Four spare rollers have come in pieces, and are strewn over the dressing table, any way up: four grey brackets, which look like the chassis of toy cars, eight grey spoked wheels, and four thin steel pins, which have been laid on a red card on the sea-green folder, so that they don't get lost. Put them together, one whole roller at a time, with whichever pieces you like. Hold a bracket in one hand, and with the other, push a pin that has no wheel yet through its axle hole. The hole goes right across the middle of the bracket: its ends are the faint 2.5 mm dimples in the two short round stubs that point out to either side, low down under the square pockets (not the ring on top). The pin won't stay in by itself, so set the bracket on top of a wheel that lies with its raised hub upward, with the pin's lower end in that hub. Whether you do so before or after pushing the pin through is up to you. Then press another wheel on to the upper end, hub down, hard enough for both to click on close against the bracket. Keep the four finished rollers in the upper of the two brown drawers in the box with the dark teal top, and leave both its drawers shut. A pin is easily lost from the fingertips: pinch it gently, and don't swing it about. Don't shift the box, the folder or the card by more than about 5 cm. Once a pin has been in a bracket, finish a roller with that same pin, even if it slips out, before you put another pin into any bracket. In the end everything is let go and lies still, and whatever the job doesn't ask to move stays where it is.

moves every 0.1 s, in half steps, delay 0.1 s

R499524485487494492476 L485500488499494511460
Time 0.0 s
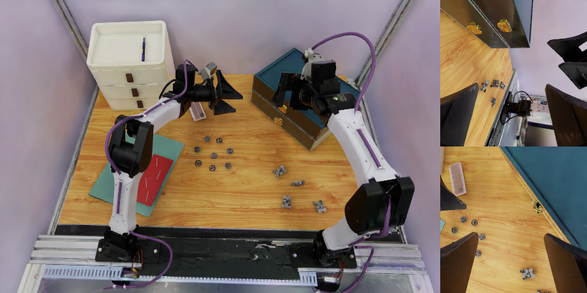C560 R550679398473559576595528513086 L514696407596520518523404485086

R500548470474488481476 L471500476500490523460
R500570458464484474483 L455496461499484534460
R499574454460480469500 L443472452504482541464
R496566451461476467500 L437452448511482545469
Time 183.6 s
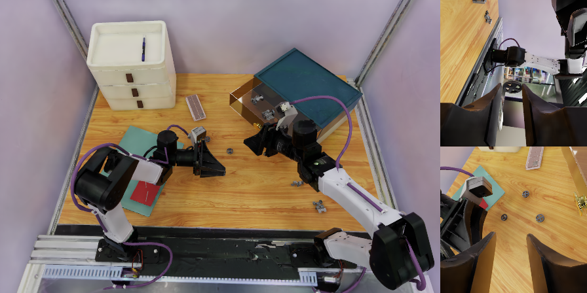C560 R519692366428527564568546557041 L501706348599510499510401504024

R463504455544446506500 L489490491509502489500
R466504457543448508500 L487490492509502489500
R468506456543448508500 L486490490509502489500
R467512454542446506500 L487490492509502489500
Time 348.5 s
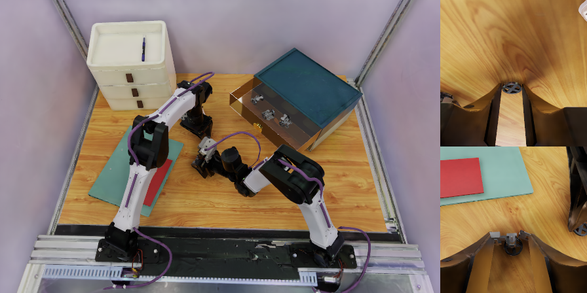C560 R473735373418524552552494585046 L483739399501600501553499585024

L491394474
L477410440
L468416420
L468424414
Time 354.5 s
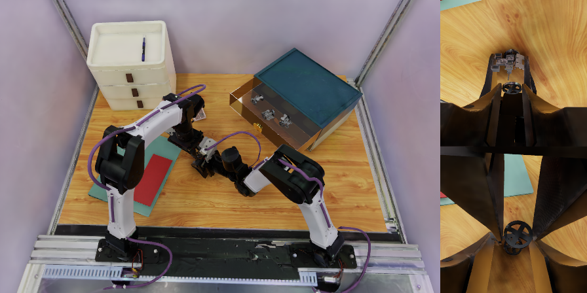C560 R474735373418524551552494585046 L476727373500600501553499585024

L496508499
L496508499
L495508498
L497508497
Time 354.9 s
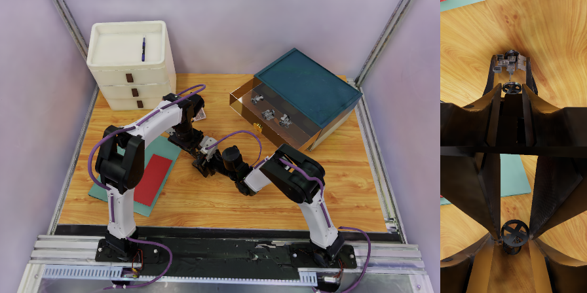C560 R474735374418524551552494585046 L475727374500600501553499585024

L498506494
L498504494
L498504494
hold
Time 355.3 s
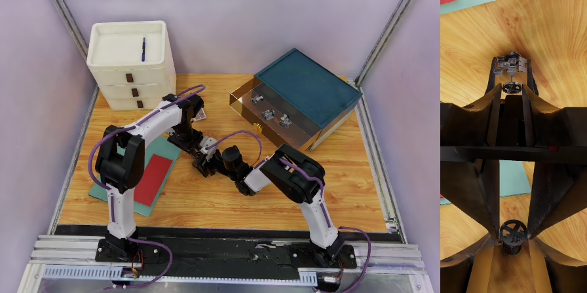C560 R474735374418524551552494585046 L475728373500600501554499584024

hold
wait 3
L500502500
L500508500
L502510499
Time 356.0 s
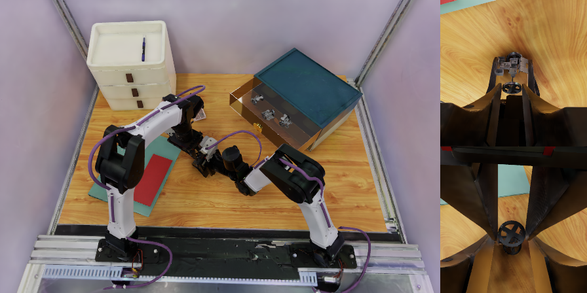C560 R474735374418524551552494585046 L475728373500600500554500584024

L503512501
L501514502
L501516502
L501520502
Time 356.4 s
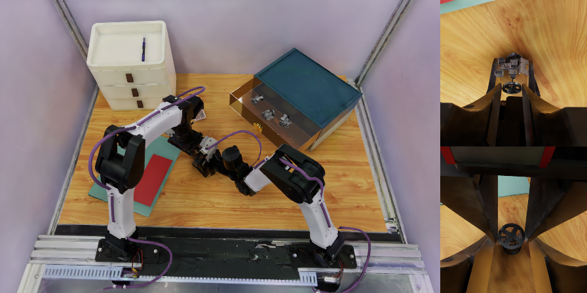C560 R474735374418524551552494585046 L475729373501600500554499584024

L501520502
L499518503
L498518501
L498516501
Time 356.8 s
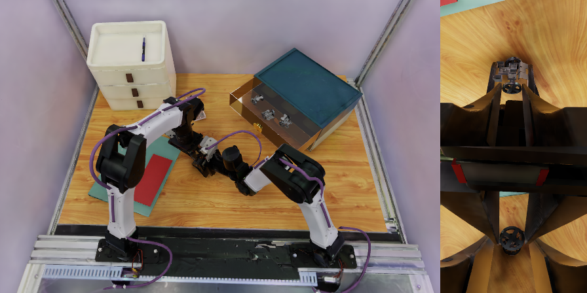C560 R474735374418524551552494585046 L475731373501600501553499584024

L498514501
L500514500
L498514501
L497514499
L498514501
L497512499
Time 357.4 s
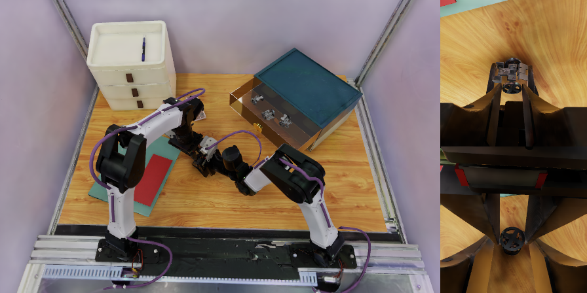C560 R474735374418524551552494585046 L475732373501600501553499585024

L500508500
L500508500
L500508500
L498506501
L498506501
L498506501
L500506500
L498506501
L500506500
L498506501
L500504500
L499500498
L500500500499500503514
L500500500499498503507
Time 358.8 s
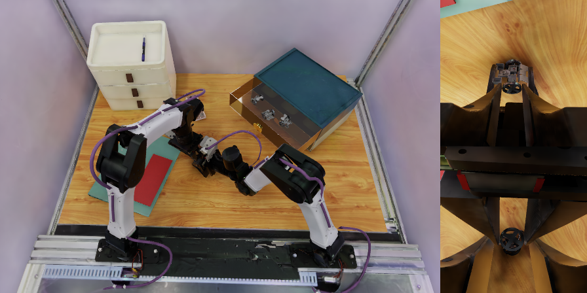C560 R474735374418524551552494585046 L475732373501600501553499585026

L497500499
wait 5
L499486504
L499472504
L499446503
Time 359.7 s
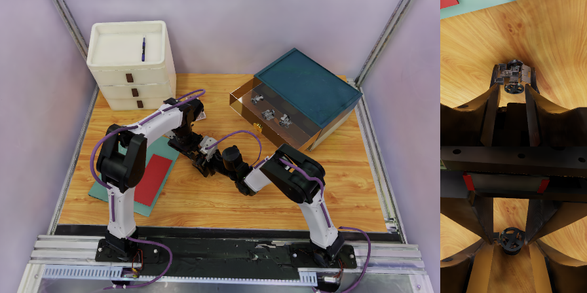C560 R474735374418525552552494585045 L475732373500600499554501584032

L499420503
L487416505
L475422502
R503484497 L463434496
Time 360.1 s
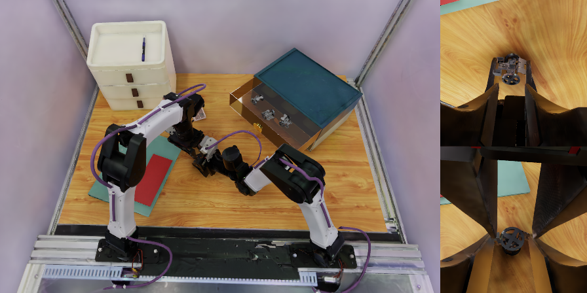C560 R474735374418524552552494585045 L475727374499600499553501585032

R507468495 L454432497
R523450486 L454426503507502495500
R538434476 L459418504509504495500
R552428472496504501500 L459414504511504494500
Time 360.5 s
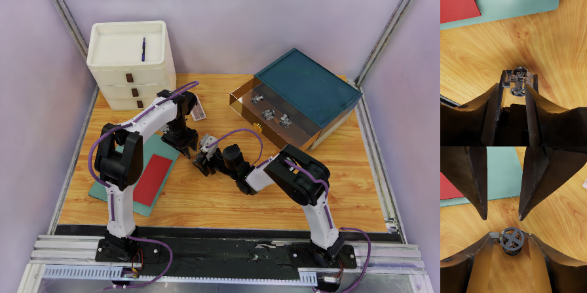C560 R477729372418525552552494585045 L468727374498600495552505585032

R556430472492508501500 L459412504513504494500
R542452479492508501500 L468420500513504494500
R531458487481518500500 L466422501511504496500
R528464495470530500500 L466424499511504496500
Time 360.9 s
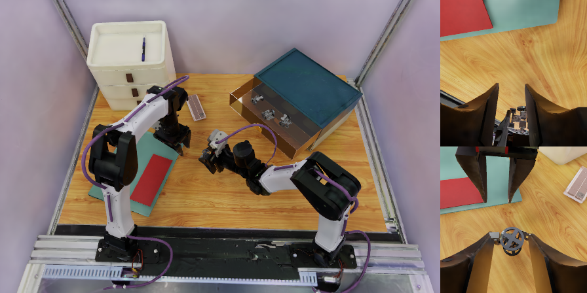C560 R483715369419522554555495583045 L463723375498600496552504585032

R529460498464538500500 L458422502511504496500
R525438504463542502500 L453420504511504496500
R515424507466542505500 L465422502511504496500
R518426509464544506500 L480428498513504495500
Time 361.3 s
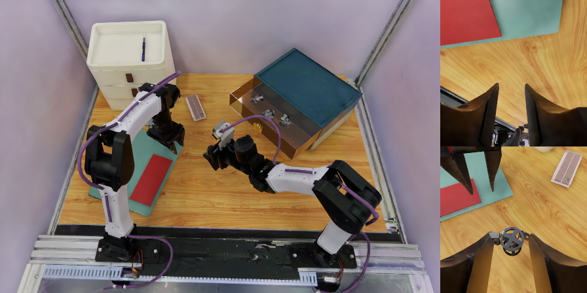C560 R487706370430531564569507572045 L457720376498600496551505586032

R530440507461544503500 L494436494511504496500
R537448504460544501500 L497440492511504494500
R544452504460546501500 L498442494511504494500
R548452505460546501500 L498442494511502494500
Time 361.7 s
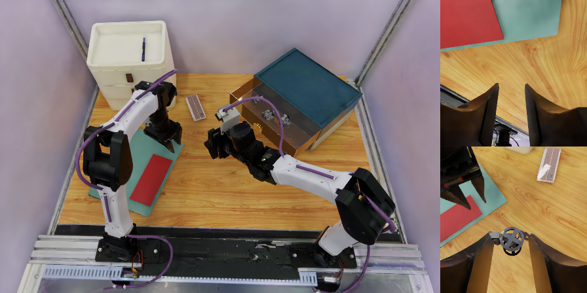C560 R491695372442540571581519555045 L456719376498600496553505585032

R560454507461548503500 L499444498511502494500
R569456510461548503500 L500456500509500495500
R580462512459550504500 L500478500
R591466517458552502500
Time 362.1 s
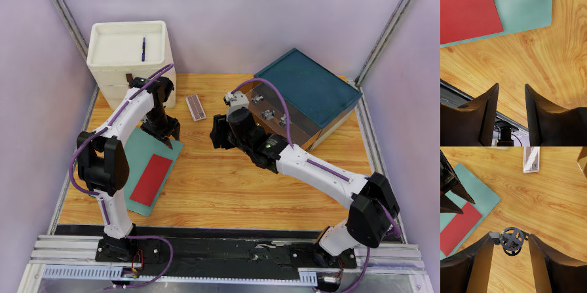C560 R498686373456551574590529533045 L456711376500600502553499585032

R593474517458552502500 L501510497
R594486514458550502500 L502510499
R594506514456550500500 L502510499
R594522514455550499500 L502510499
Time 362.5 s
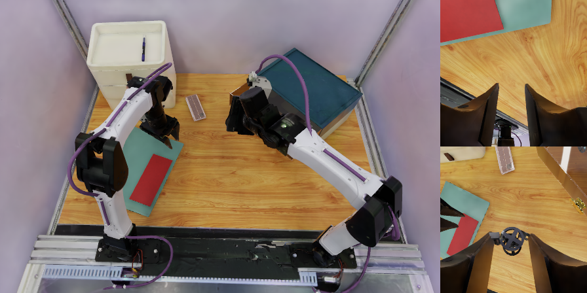C560 R512677377471561574593536506045 L456711376501600501553499585032

R590536515453548497500 L500510500
R587540514453548499500 L500510500
R585544513454546501500 L500510500
R582548510454546503500 L500510500
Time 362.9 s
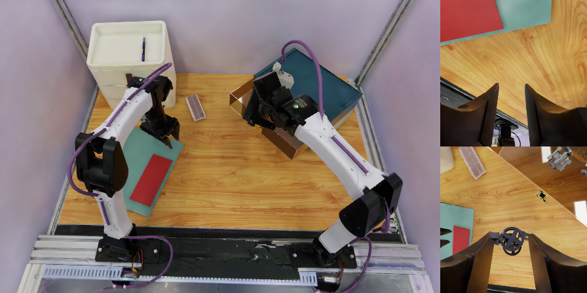C560 R526679381488574566591535477045 L456711376501600501553498585032

R579552509454546503500 L500510500
R577552507455546505500 L500510500
R570550507459542504500 L499508498
R561546504461538505500 L500504500
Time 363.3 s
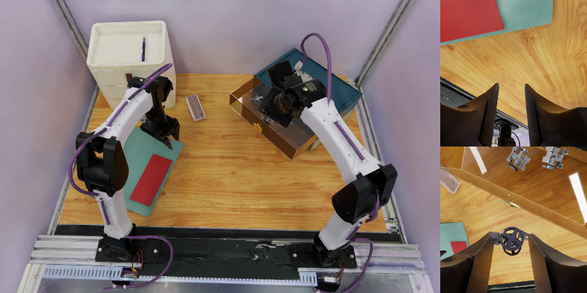C560 R539684384500585553581530451045 L456712375500600500553500585032

R549540502467532503500
R527530499475520502500
R523528498478518503500
R520526497480516503500
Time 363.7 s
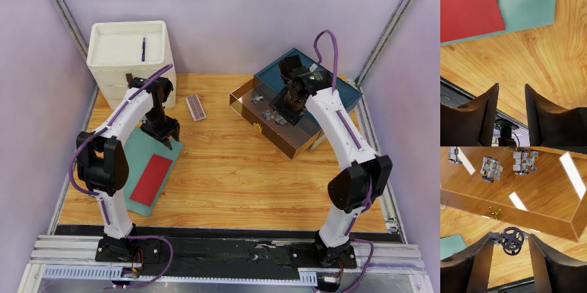C560 R546687385505590543574525438045 L456712375500600500553500585032

R522524501482516502500
R522526503482516502500
R518526502484514501500
R516524503484512501500
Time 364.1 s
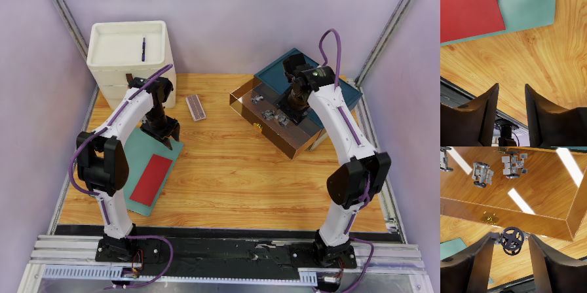C560 R549688386507592538569523432045 L456712375500600499553500585032

R516524503484512501500
R516522503484510501500
R511520501485508501500
R505520496487506500500
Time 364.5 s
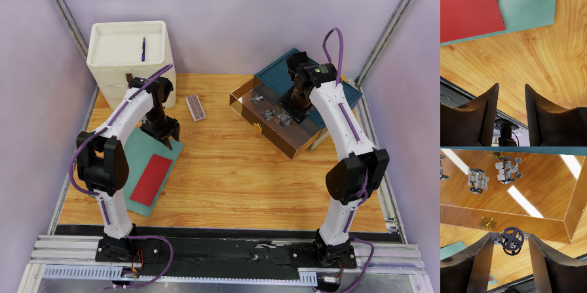C560 R552689387508593535566522428045 L456712375500600499553500585032

R501518496489504499500
R499516496491504499500
R499516498491502499500
R499516498491502499500
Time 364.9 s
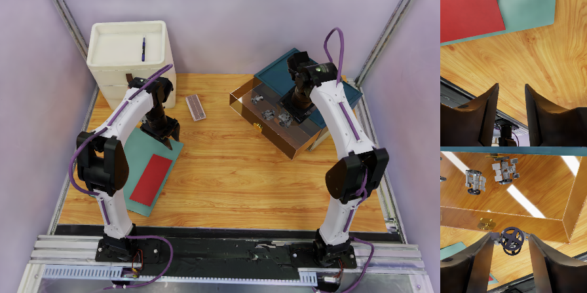C560 R552690386508594534565521427045 L456712375500600499553500585032

R500516500493502498500
R499512498
R499504498
hold
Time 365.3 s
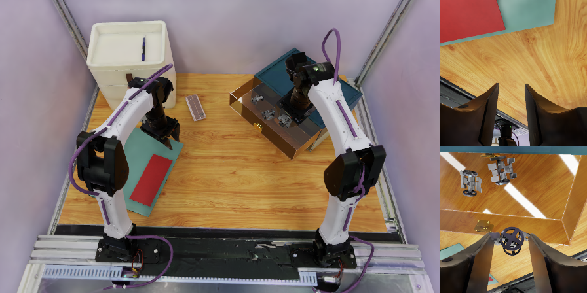C560 R552692386509595531565518426045 L456712375500600500553500585032

hold
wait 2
R506528504
R510556509
R513584513
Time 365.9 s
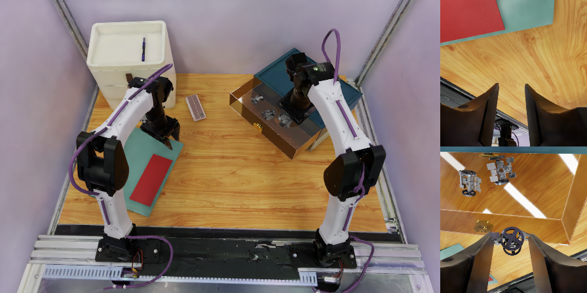C560 R552695386509595529564517425045 L456712375500600500553500585032

R514590516
R512570521510498503500
R506554523514498504500
R501540521514496504500
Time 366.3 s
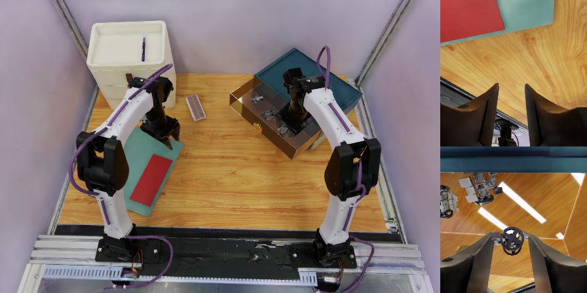C560 R554710387511596525563513423045 L456712375500600500553500585032

R499532515511494502500
R498514511511494502500
R500504506509494501500
R501498502507494502500
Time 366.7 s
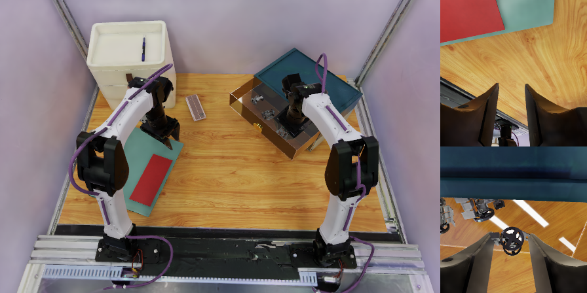C560 R554715389510595528563516424045 L456712375500600500553500585032

R501496497504494501500
R502496495504494501514
R502496493503494501509
R502494495503496501507
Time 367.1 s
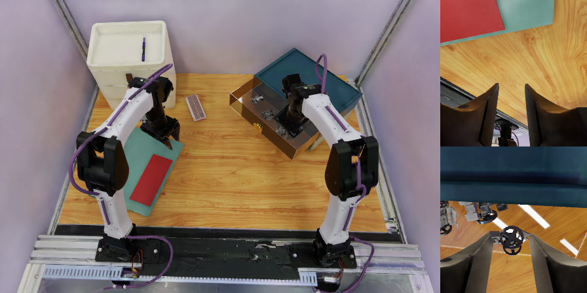C560 R554715389510595529564516425056 L456712375500600500553500585032

R502490499
R500492500
hold
R499504498
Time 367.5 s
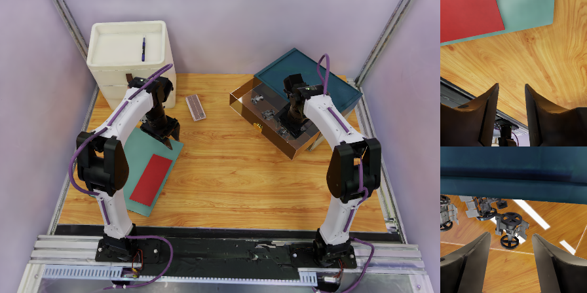C560 R554713389508595531565518426055 L456712375500600500553500585032

R495462493
R492418490
R485376486
R480354486
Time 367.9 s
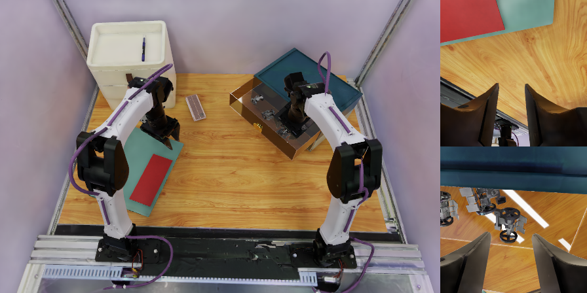C560 R554705389508594532565519426055 L456712375500600500553500585032

R462396471502498487500
R443452456499496473500
R431500452501494460500
R433508464507496453500
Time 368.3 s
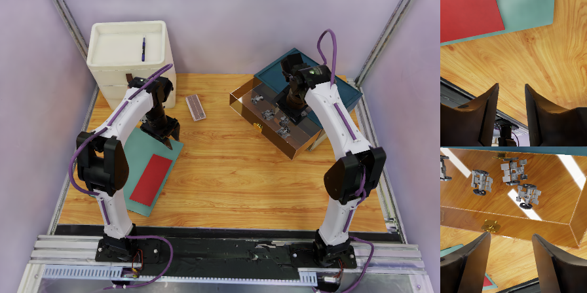C560 R545691385512592537571519432055 L456712375500600500553500585032

R443508482517500450500
R452508489520504449500
R453520499522504448494
R451528506524504447494
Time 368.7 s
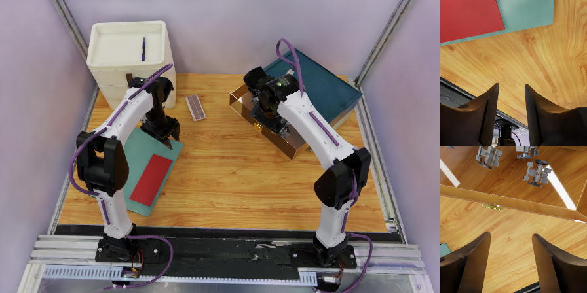C560 R533692380526585546578509438053 L456712375500600500553500585032

R463544517525510455488
R476548523526516466488
R490546527527518474488
R502536525521516480488
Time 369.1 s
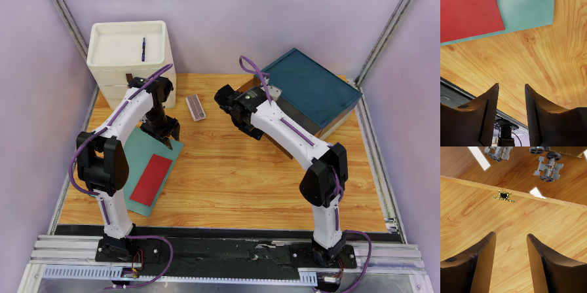C560 R526698381539575553578502438038 L456712375500600500553500585032

R499538522517514481488
R496538520516512484488
R495542516513510483488
R496542512511508483488
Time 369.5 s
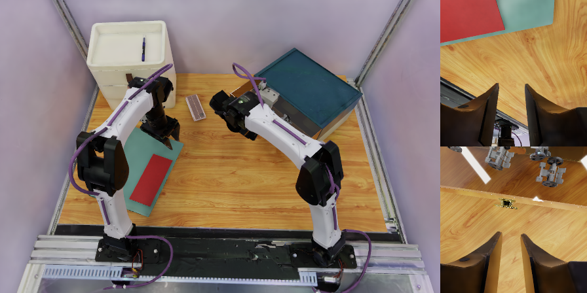C560 R526701383545571555576503435022 L456712375500600500553500585032

R496540512509508484488
R498536511509508484491
R498536511509506484493
R497536510509506484495
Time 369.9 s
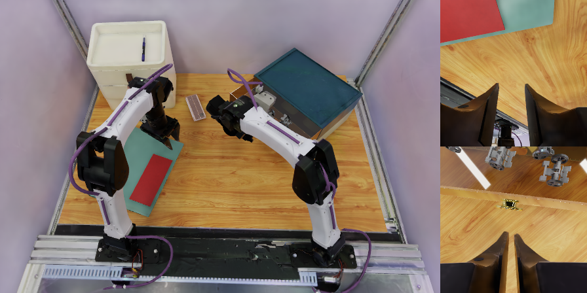C560 R525704384547568556574503433005 L456712375500600500553500585032

R498530507507506485495
R500524506506504487500
R501520504506504487500
R501516504504502488500
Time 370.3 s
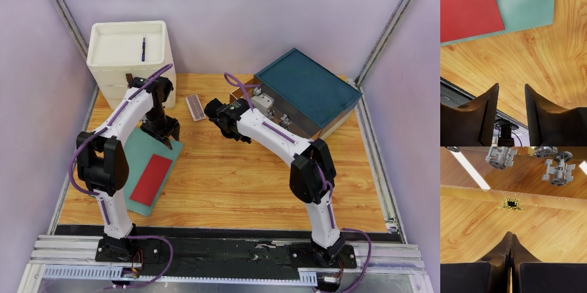C560 R525706385549566557574503432000 L456712375500600500553500585032

R503514503504502488500
R503514501504502488504
R503516501503502490500
R502514499501502491500
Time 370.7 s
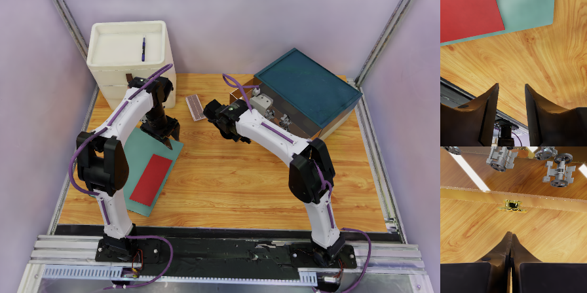C560 R525707385551564558573503432000 L456712375500600500553500585032

R504508499
hold
R502496499
R500494500
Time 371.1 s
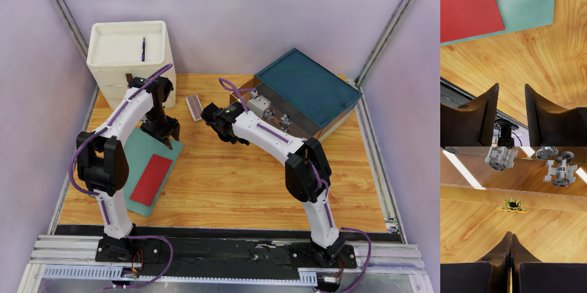C560 R525709386553562558573501431000 L456712375500600500553500585032

R499494498
R499494498
R498494501
R498494501
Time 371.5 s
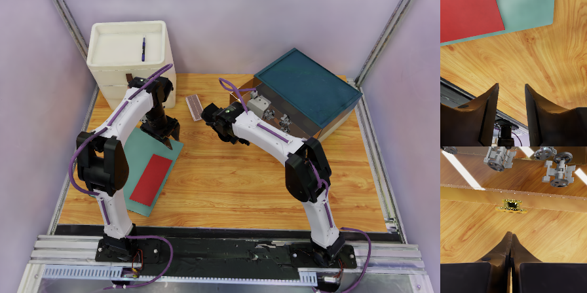C560 R525709385554562557573500431000 L456712375500600500553500585032

R496494501
R496494501
R515494518
R533496535
R551496550
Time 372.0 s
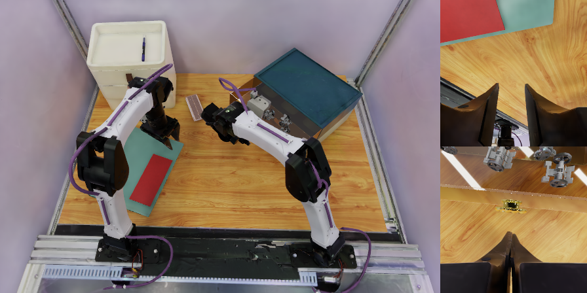C560 R525709386553562558573500432000 L456712375500600500553500585032

R566498557
R570498556
R565492554
R561486555502494506500
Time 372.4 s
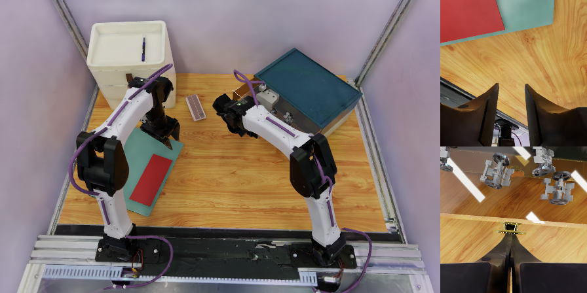C560 R535710395556562556572499430000 L456712375500600500553500585032

R559484556502494506500
R559484556504494505500
R555486555504494505500
R540486541504494505500
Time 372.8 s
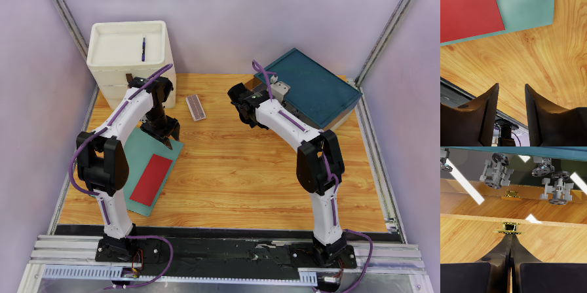C560 R545710402556562556572499430000 L456712375500600500553500585032

R533486535504494505500
R528488531504494505500
R528488531502494506500
R524490528502496506500
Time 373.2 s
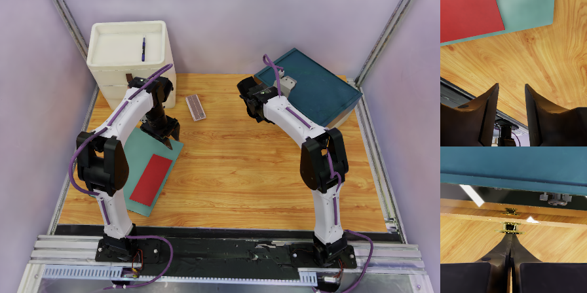C560 R549709406555562556572498431000 L456712375500600500553500585032

R522490526504496505500
R517490524504496505500
R513490525505496507500
R513490525505496507500
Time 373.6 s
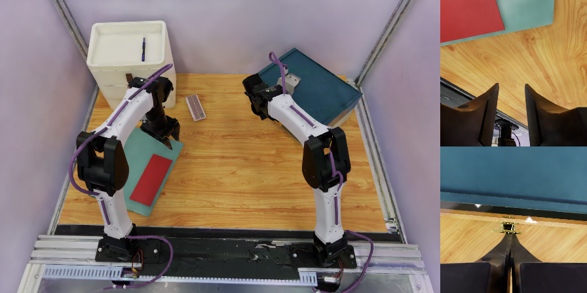C560 R552709408555562556572497431000 L456712375500600500553500585032

R514490527505496507500
R514490529506496506500
R511490526506496506500
R506490523506496506500
